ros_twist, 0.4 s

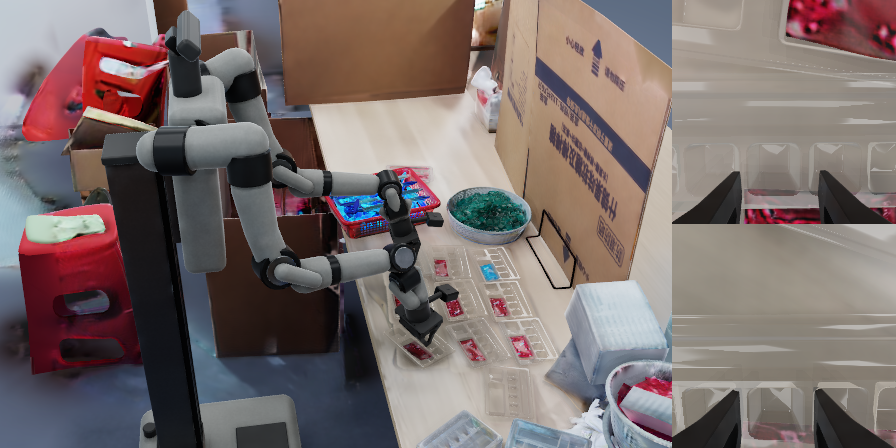R 518 -178 20, 21 11 -97, 45 -89 0, 31. L 565 135 28, 30 -1 -95, -1 -100 0, 33. Base. Camera 101 -1495 1283, 13 82 -56, 99 -16 0

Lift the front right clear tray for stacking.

right_twist: {linear: {x: 0.001, y: 0.002, z: 0.020}, angular: {x: 0.00, y: -0.01, z: 0.00}}
right_gripper: {position: 0.026}
left_twist: {linear: {x: 0.001, y: 0.002, z: 0.021}, angular: {x: 0.01, y: 0.00, z: 0.01}}
left_gripper: {position: 0.026}
cmd_vel: {linear: {x: 0.000, y: 0.000}, angular: {z: 0.000}}
